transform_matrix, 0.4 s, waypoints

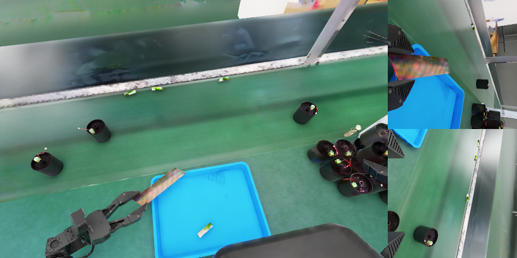R 267 -449 278, 74 32 -59, 39 -92 -1, 108. L 301 228 76, 45 -81 -37, -87 -49 0, 44. Camera 142 73 784, 49 -10 -87, -19 -98 0
right matrix: 0.552 0.388 0.738 0.267 0.220 -0.922 0.320 -0.449 0.804 -0.014 -0.594 0.278; gripper: 0.108
left matrix: 0.180 -0.874 0.451 0.301 -0.328 -0.486 -0.810 0.228 0.928 -0.002 -0.374 0.076; gripper: 0.044

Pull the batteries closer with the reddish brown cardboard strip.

left matrix: 0.179 -0.873 0.453 0.305 -0.327 -0.487 -0.809 0.229 0.928 -0.003 -0.373 0.079; gripper: 0.000
